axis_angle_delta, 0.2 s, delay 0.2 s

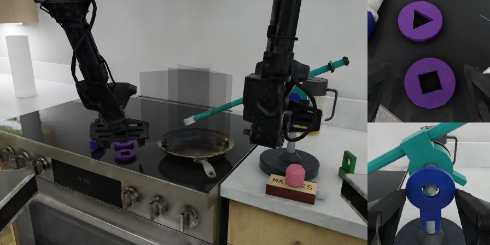R 402 -227 197, 89 -45 0, -45 -89 0, 51. L 552 175 39, 78 4 -63, 5 -100 0, 77. Camera -290 7 397, 94 0 -33, 0 -100 0

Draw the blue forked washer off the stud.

right position: -1.2 0.6 0.3; rotation: 0.49 -0.46 0.74 0.5; gripper: 3.9
left rotation: -0.67 -0.07 0.74 0.1; gripper: 7.8
